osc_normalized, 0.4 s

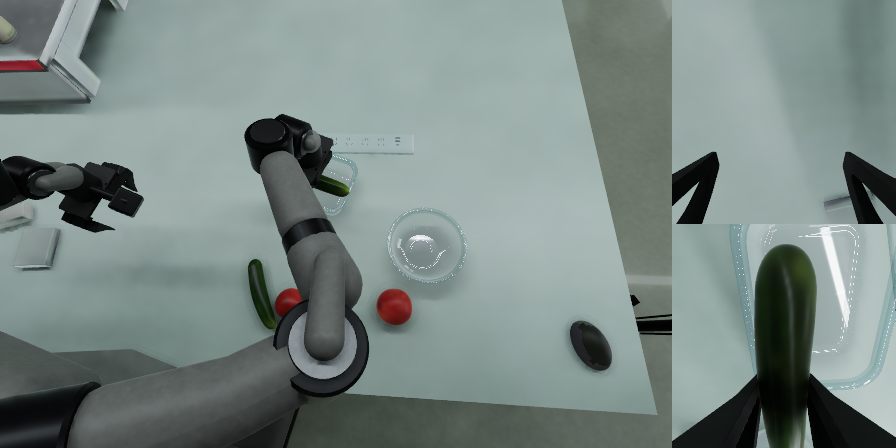R 524 -191 131, -2 0 -100, 99 -11 -2, 30. L 336 173 140, -1 0 -100, -100 2 1, 89. Base. Camera 247 -376 758, 29 16 -94, 32 -95 -6

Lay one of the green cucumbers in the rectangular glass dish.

[0.130, 0.121, -0.019, 0.003, -0.006, 0.045, 0.46, 0.000, 0.000, 0.000, 0.000, 0.000, 0.000, -0.97, 0.001, 0.000, 0.001]
